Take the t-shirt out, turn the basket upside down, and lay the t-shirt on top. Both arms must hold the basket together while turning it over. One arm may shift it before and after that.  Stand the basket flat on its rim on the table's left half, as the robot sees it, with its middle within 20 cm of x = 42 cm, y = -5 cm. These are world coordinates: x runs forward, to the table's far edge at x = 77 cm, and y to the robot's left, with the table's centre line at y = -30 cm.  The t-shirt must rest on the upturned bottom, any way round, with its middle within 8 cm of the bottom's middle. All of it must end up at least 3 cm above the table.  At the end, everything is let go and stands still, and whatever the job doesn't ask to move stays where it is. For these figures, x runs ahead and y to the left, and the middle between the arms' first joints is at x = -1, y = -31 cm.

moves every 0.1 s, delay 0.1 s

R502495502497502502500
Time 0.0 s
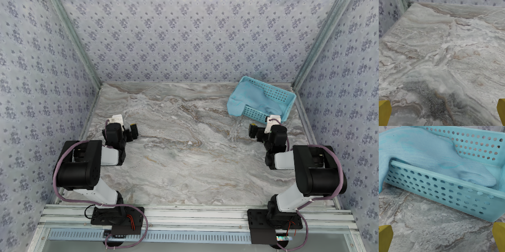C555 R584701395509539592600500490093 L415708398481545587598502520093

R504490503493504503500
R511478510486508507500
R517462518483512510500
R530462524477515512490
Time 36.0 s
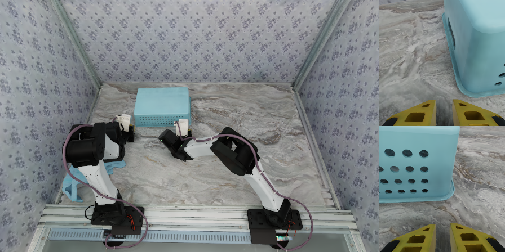C555 R492717400514548587599488490012 L420718407504547588599511489013

R516494486500500501505 L499490479491494494513
R527492479499499501505 L498486467486491491511
R544490478498498502513 L495480453479490490520
R551487483498498505510 L491482442471490490515
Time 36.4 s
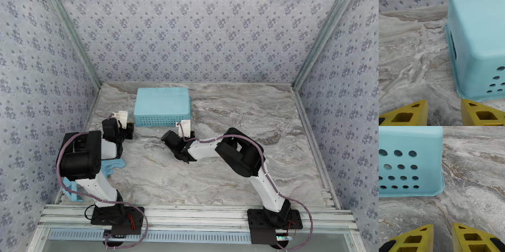C555 R495714397514548587599487491016 L420710405504546589599509492027

R558484490496496508518 L485484436465492492523
R562482498495494510513 L481483434462494494515
R561483502494493510518 L476493428459495495520
R555485501494491509512 L477504421457497496512
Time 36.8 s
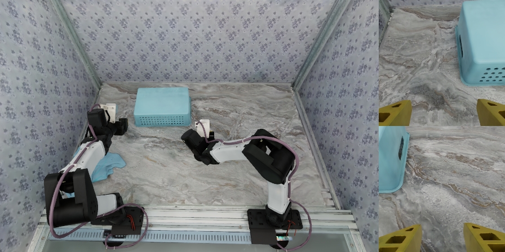C555 R518705390511551585599491492041 L414688393497560580600504500059

R537493499495490507511 L474516415457499496515
R525500497495490506506 L473521412458499496509
R509508497496491504500 L471520412461500496513
R501512496496492502500 L472516415464501496508
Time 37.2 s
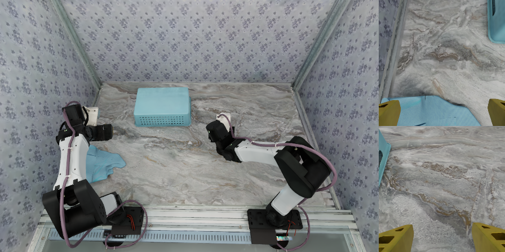C555 R533698390506554584600498494054 L399685373489582557599507509078

R497513497497494502500 L476513424468502496510
R498512498498495502500 L480513431470503495507
R499511498498496502500 L489515446475504495506
R500511498498497502500 L494514457479504495500
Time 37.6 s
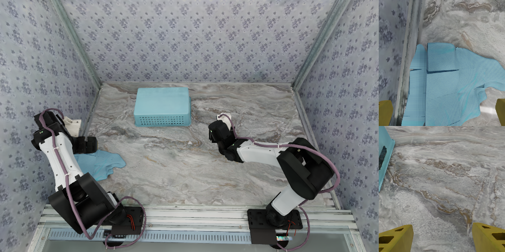C555 R532699390502556583600499498055 L386685354485592536599512511091

R500508499 L502512471485504495500
R499504501 L505510480488503495500
R498501501 L507509485491502495500
L507509487492501494500
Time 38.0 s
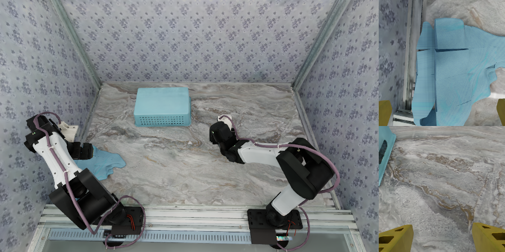C555 R533700389499557582600500501055 L384685348485595528599513508092

L506509488493500494500
R501502500 L506509488493500494500
R501503500 L506508490494500495500
R501503500 L505505493496500497500
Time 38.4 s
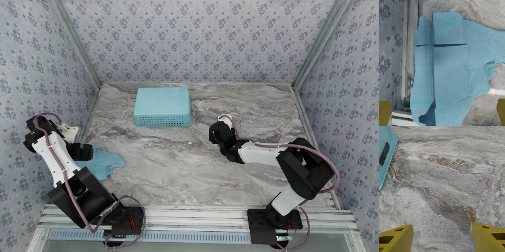C555 R532700390499556583600501501055 L384687347488596524599511507092

R501503500 L503502495498500498500
R501503500 L501501497
R501502500
R501503500
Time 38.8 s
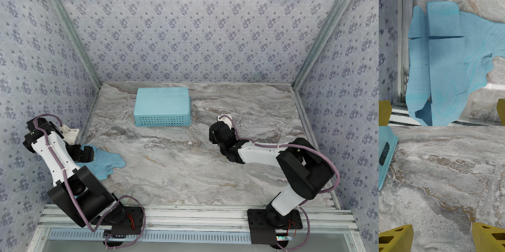C555 R532700390499556583600501501055 L385687345490597522599509506092

R501502500
R501502500
R501502500
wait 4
L499508500500498501500
L500515499500496500500
L500533496500492500500
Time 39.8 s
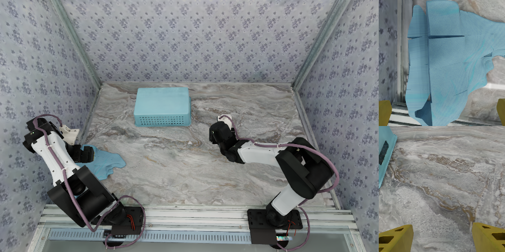C555 R532701390499557582600501501055 L385688345490597521599509506092

L501549493500488500500
L500555494500488500500
L497551498502489503500
L496544500504491505500
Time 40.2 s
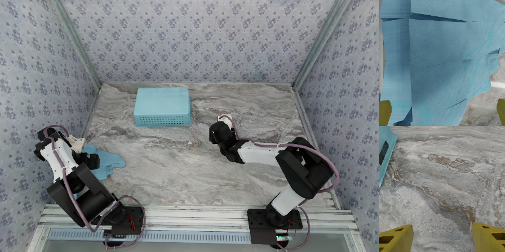C555 R532701390499557582600501501055 L387702341492598516599506512092

L499544498504494504500
L502535497504495504500
L502527497504496503500
L504522496503497502500
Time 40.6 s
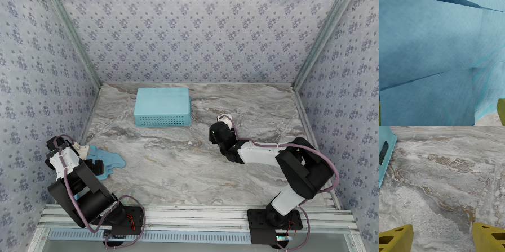C555 R532701390499557582600501501055 L387712341488598519598509516092

L505521495501497499500
L506521494499497498460
L507521494498497497460
L509522491497497496460
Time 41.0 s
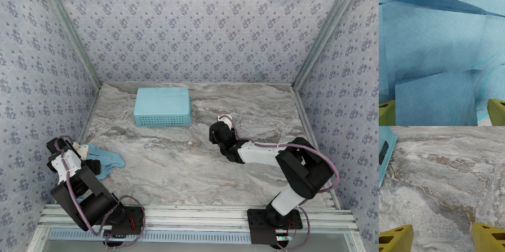C555 R532701390499557582600501501055 L385712342484596523598512517068

L512522489496497495460
L513521489496497495460
L513522489496497494460
L513522489496497494490
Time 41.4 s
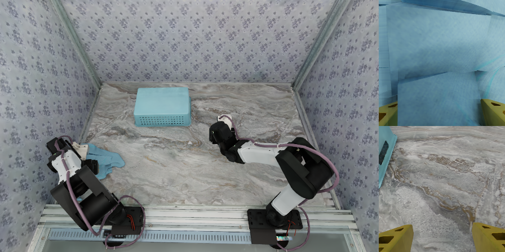C555 R532701390499557582600501501055 L385712342483596523598513517061

L513522489496497494490
L513522489496497494490
L513522489496497494490
L513522489496497494490
L513521489496497494490
L513521489496497494490
L513521489496497494490
L510514492496497494490
L507507495496497494490
L504489498496497494490
L502470502497497495490
L505453505498497496490
L508443509500497498490
